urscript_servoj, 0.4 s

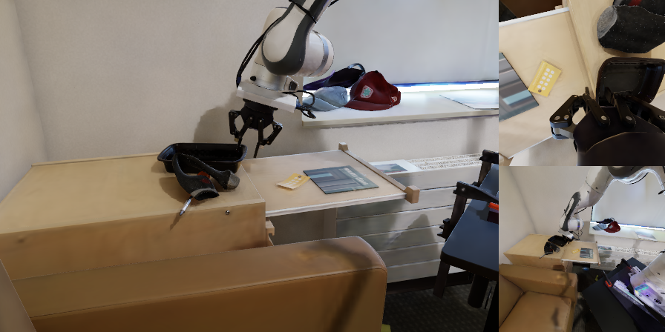R joints 15 47 1 -102 19 164 52, 679 191 38, 22 16 -96, 79 55 27, 44. Camera 83 883 341, 61 -71 -35, -76 -64 -1
servoj([0.2630, 0.8268, 0.0146, -1.7855, 0.3264, 2.8643, 0.8990])
rq_move(131)

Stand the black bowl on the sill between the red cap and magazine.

servoj([0.2789, 0.8720, 0.0044, -1.7395, 0.3284, 2.8664, 0.9230])
rq_move(245)
